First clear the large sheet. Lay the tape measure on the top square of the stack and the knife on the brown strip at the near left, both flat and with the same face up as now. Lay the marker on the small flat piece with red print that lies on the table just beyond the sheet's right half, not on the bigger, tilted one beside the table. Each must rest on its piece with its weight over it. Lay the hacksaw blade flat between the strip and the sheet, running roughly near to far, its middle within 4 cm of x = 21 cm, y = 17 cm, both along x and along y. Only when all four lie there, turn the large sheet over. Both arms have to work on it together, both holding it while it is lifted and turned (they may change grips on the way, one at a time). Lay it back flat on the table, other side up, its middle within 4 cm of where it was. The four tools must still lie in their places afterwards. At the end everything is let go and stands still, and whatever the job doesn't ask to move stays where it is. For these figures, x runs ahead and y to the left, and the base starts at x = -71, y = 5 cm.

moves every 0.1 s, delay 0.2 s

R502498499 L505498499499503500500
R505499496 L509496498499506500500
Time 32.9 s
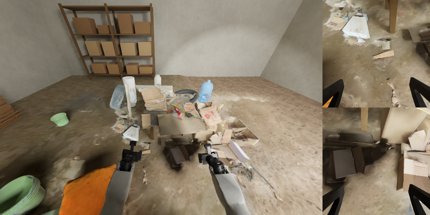C537 R587695362509563577599485501089e579659212 L449690365495563578599513496089e451659214 E500536

R507497494500499501500 L517493496498512501500
R508497491 L521490495497516502500
R515495487499499501500 L523489494496518503500
R516494485499499501500 L522487494496518503500
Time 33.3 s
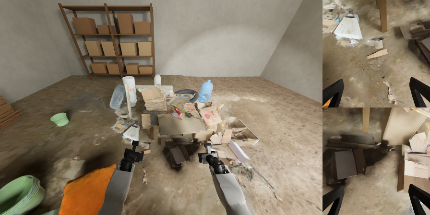C537 R587692362507562578599486502089e580659211 L455689364505565576598512483089e446658214 E500536

R517491484499498501492 L523485496497519502500
R519490483499497501492 L524484497497519502500
R520488482499497502492 L523485498497518503500
R523488481499498501500 L524485498497518503500
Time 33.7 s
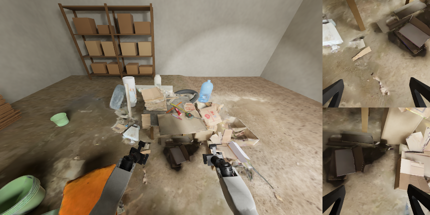C537 R593689357504563578599488505083e585658207 L467687359524570567589512456089e432655217 E500536

R521488481499498501495 L524485498497519502500
R519489481499497502500 L523485498497519502500
R519489482499497502494 L523484500498519502500
R521489482499498501500 L524485500498519502500
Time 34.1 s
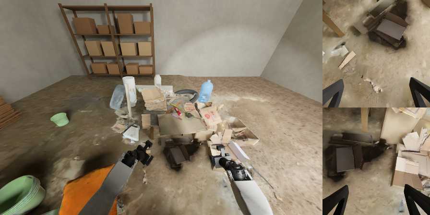C537 R600683351500563578599490509076e593657201 L480683356539575554573510433089e420650225 E500536

R520488482499498501494 L525485500498519502500
R519488481499497502500 L524485501498518502500
R519488481499497502495 L525485501498518502500
R520489481499498501500 L526485501498519502500
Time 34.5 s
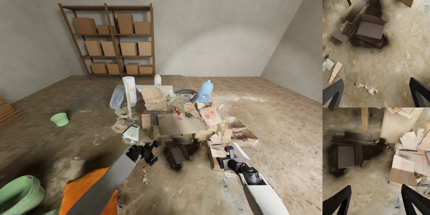C537 R607677345495563577599492512068e600654196 L492680352550578536552506415089e413644237 E500536

R519488482499498501495e526487484 L527485501498519502500
R518489482498497502500e528485484 L527484502498519501500
R521488481498497501494 L528484502498518501500
R523487482499498500500 L529485502498518502500
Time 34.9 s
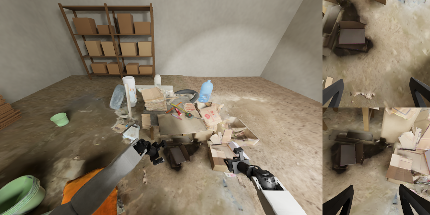C537 R614671339490563577599495516062e608650190 L504677348556581517526502403089e411639251 E500536

R518488482499497501494 L533485501502518505500
R518489482499497502500 L537484500505518507500
R518488482499497502495 L538484498506517508500
R520488482499498501500e523481483 L540483498506517508500
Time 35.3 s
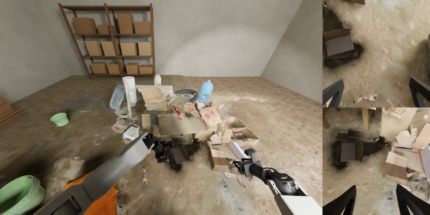C537 R622665333487564576598497520054e617645185 L514675346552585501501500400089e415634264 E500536

R517489484499498501500e524480484 L539484499506517508500
R515491485499497501500 L539484499506517508500
R513492488500498501495 L539485498506517508500
R510494490500498501495 L540485497506518508500
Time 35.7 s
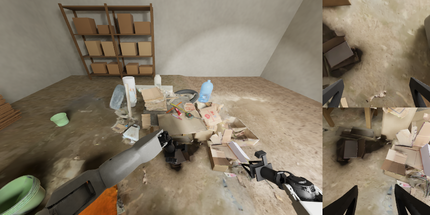C537 R628660327483565574597499523051e624639179 L528672342540592495476505403089e423629277 E500536

R505498494 L527488500504511504500
R503499495 L527488501504511504500
R505497496e512489494 L529491498504514507500
R503499497e513488494 L536492495505517510500
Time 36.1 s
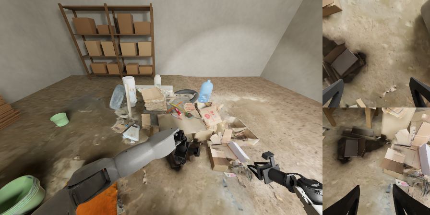C537 R632658324481565574597500525045e627636177 L541668340529595493456507410089e434624288 E500536

R504500498 L546484495506518507500
R502500499 L544484496506517507500
L537488497505515507500e536474525
L527492497503511505500e526475521
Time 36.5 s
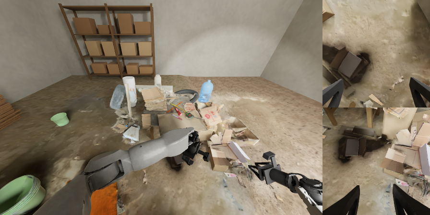C537 R632657323480565573597500526045e631633176 L553667337515599494437505422089e445618296 E500536

Re509492497 L522490500503509504500
Re510490497 L519490503503508503500
R501502498 L517492500502507503500
L516495496501506502500e516483510
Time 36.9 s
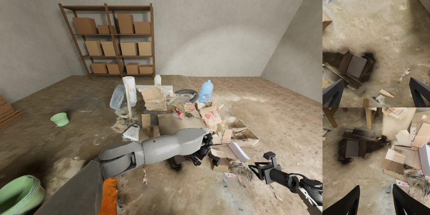C537 R632657323481564574597501525045e631632175 L562666336506600497426502433089e456611303 E500536

L513497497501505502500e512482511
Re509491499 L509494502502503501500
Re511490498 L509492504502503500500
L509495501501503500500
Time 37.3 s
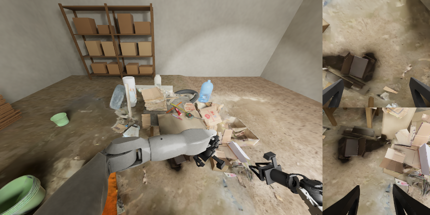C537 R633657323481564574597500525045e633630175 L566666334501600497421499439089e461606306 E500536

L510496499501504501500e510487507
L510496499501504501500e511485508
Re507493499 L508494501
Re507493499 L506493503
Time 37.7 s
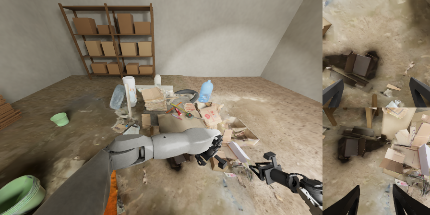C537 R633657323481565574597499526045e636628175 L569666334499600499419499442089e464604307 E500536

L503496501
L502497501
L502498501
L502498501
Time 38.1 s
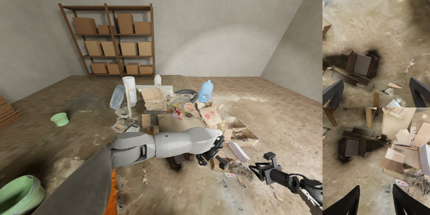C537 R633657323481564574597500525045e637627174 L570665334498600500418499443089e465601309 E500536

L501498501
hold
hold
hold
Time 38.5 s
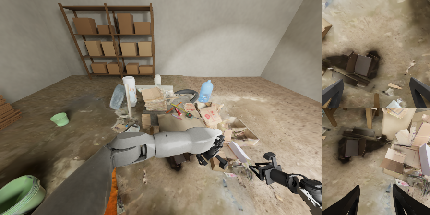C537 R633657323481564574597500525045e637627174 L570665334499600500418499443089e466601309 E500536

hold
B505500500
B510500500
B515500500
B519500500
B520499500
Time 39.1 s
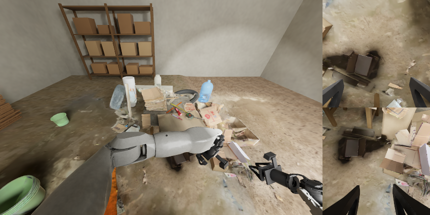C537 R633657323481564574597500525045e637627175 L570665335499600500418499443089e466601309 E500536

B521499500
B520499500
B520499500
B520499500
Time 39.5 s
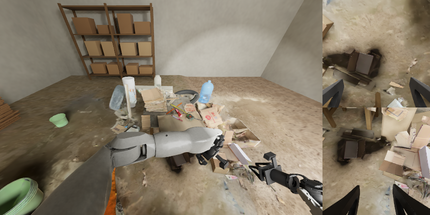C535 R634651318481564574597500525045e638621170 L572659330499600500417499444089e467595305 E500536

B520499500
B521499500
B521498500
B521498500
